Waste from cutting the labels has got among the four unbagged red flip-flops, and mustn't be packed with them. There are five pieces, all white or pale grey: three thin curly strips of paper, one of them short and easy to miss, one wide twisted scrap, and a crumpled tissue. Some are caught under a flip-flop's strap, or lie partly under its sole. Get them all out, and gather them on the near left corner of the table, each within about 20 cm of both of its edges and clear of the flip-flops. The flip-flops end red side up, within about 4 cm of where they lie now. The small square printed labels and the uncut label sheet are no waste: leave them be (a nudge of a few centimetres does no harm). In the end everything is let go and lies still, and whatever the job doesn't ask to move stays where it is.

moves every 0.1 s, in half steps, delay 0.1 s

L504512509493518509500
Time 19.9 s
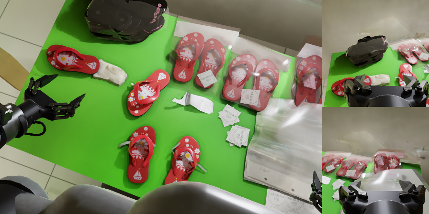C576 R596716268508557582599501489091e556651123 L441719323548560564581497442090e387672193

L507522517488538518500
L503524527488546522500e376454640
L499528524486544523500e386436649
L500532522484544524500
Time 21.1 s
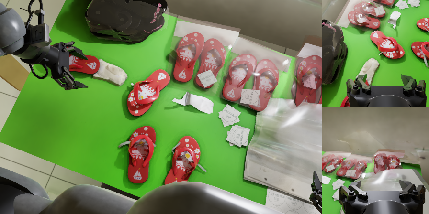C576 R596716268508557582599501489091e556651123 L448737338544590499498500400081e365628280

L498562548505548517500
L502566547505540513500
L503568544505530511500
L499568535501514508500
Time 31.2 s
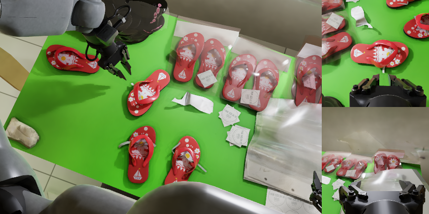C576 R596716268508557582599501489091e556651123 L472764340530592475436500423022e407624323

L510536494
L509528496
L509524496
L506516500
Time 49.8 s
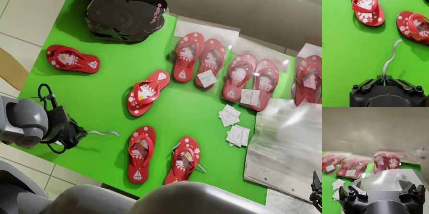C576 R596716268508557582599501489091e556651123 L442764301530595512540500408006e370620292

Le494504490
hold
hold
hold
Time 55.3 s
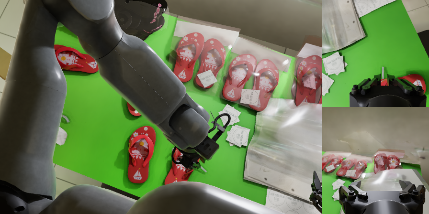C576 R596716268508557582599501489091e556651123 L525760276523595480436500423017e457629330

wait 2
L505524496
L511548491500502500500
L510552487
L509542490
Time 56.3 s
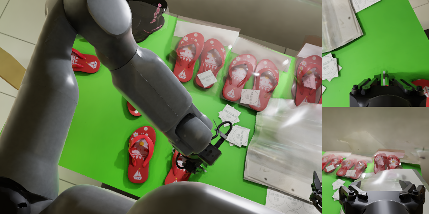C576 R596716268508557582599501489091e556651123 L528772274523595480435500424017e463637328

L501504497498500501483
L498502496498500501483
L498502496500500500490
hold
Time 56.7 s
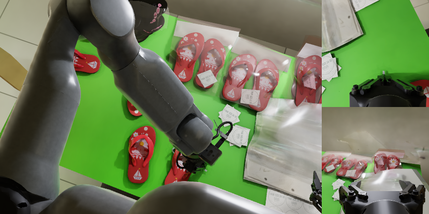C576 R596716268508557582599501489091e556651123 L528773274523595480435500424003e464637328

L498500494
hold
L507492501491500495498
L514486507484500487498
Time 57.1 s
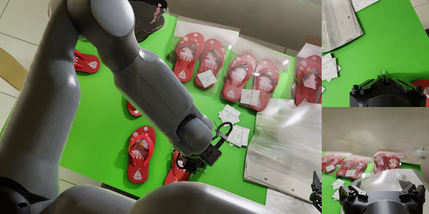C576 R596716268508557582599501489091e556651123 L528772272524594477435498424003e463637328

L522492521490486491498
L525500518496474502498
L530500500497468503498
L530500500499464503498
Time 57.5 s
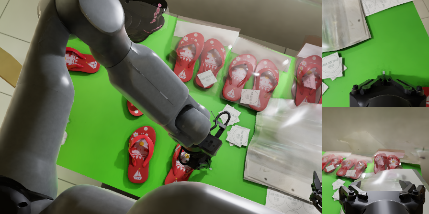C576 R596716268508557582599501489091e556651123 L533771275530593476447495415003e459640329

L527500497500462500498
L527498493500462500498e508520494
L527500493499476498498e528498495
L531498502502492495498
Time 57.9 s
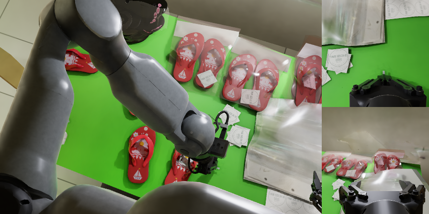C576 R596716268508557582599501489091e556651123 L538771274534592483469494405003e458644328

L533496521501498493498
L536492524501500491498
L542486528501500491498e517480499
L546482527498500490498e515480500
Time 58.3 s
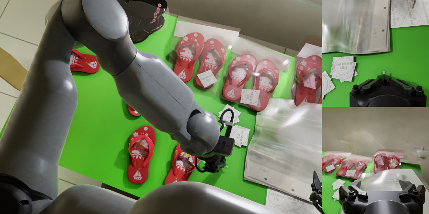C576 R596716268508557582599501489091e556651123 L545770277539590483470496405003e461643328

L550478531498500490498
L546480528498500490498
L535484522501500493498
L514458514
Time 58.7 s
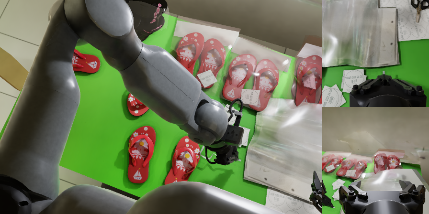C576 R596716268508557582599501489091e556651123 L553766281544588482469496405003e462639328

L506426508
L508442508
L505478502
hold
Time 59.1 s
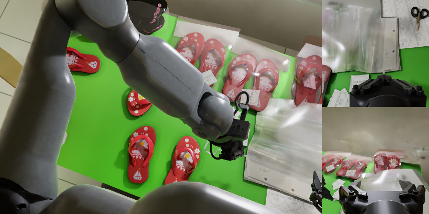C576 R596716268508557582599501489091e556651123 L554757282545588482469497405003e461634329

hold
hold
L463498515
L425498527
L389502535502502504498
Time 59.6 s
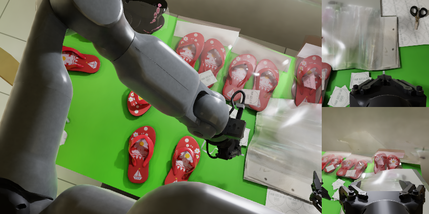C576 R596716268508557582599501489091e556651123 L547757285545588483469497405003e455632330

L379500533
L374498535502502504498
L372500536
L374500535502502504498e389472488
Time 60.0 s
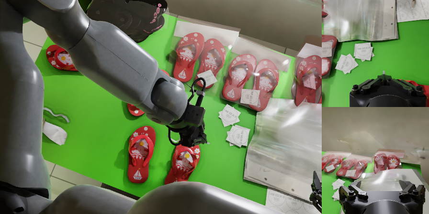C576 R596716268508557582599501489091e556651123 L522757293543589483468498405003e436625330

L373500538e388474481
L375500537502500504498
L375500537502500506498
L375502537
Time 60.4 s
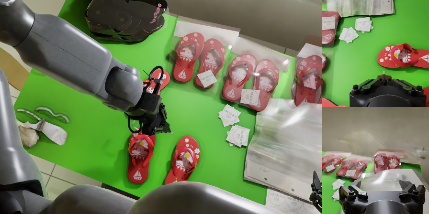C576 R596716268508557582599501489091e556651123 L496757300540590484466498406003e415619325

L375502539502500504498e398478453
L372504542e397484445
L376504545503500501498
L374506546
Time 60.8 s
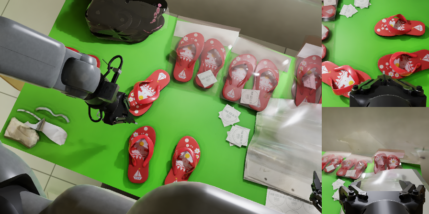C576 R596716268508557582599501489091e556651123 L471758308539591484465499406003e397614316

L374508546502498504498
L372508547502498506498
L373508548e432502440
L380522545503500503498e442516448
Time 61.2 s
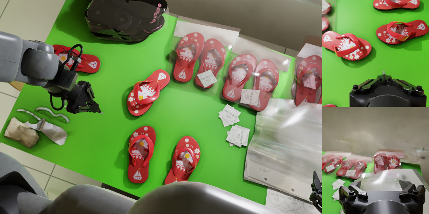C576 R596716268508557582599501489091e556651123 L446759315537591484464498407003e385612307

L390534543
L425550529
L452564515
L483550505
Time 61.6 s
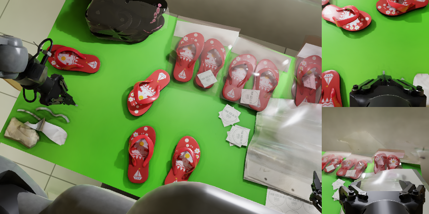C576 R596716268508557582599501489091e556651123 L431768321537592485464499407003e380617303

L491532504
L499514503501500502516
L499506503501500502516
L501500502500500500513
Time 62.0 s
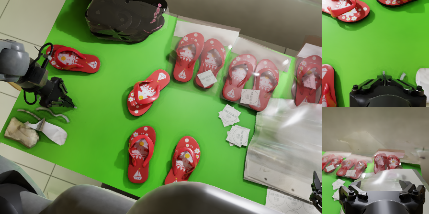C576 R596716268508557582599501489091e556651123 L430772321536592486465499406014e382620306

hold
hold
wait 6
L496464502
L492430501
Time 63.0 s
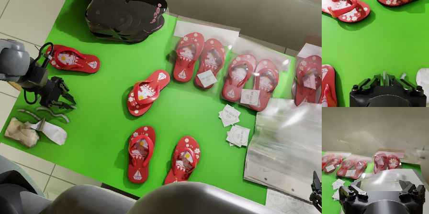C576 R596716268508557582599501489091e556651123 L429770321535592485465498407017e380618303

L469410515504500498528
L443408519501500497528
L428412524502498499540e465448430
L421412529503500501532e492430456
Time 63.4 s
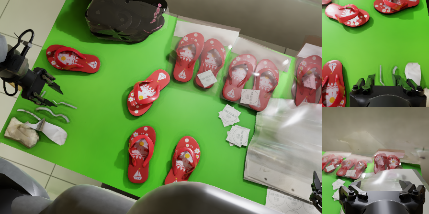C576 R596716268508557582599501489091e556651123 L419752323536592485464498407050e373608292

L429426523502500499539
L434438523503498501526
L463466511501498502514
L485488506
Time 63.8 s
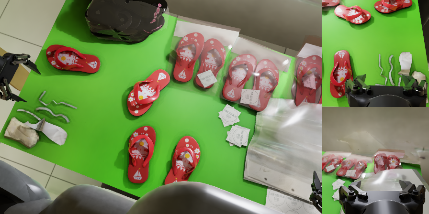C576 R596716268508557582599501489091e556651123 L407740327536592486465499406088e373598287

hold
hold
hold
hold
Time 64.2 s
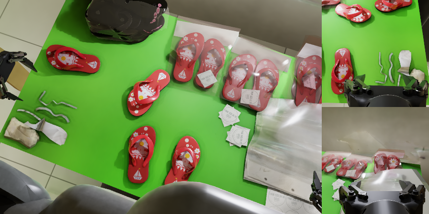C576 R596716268508557582599501489091e556651123 L407740327536592485465499406088e373597287

hold
hold
hold
hold
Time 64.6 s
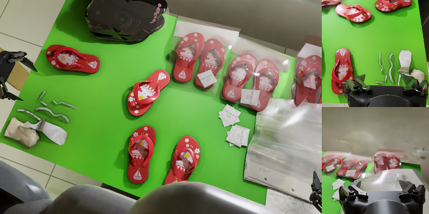C576 R596716268508557582599501489091e556651123 L407740327536592486465499406088e373597287

hold
hold
hold
hold
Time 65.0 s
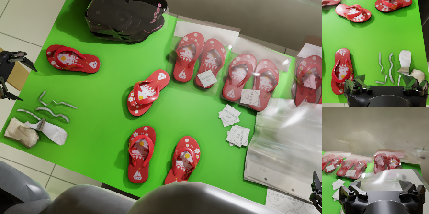C576 R596716268508557582599501489091e556651123 L407740327536592486465499406088e373597287

done
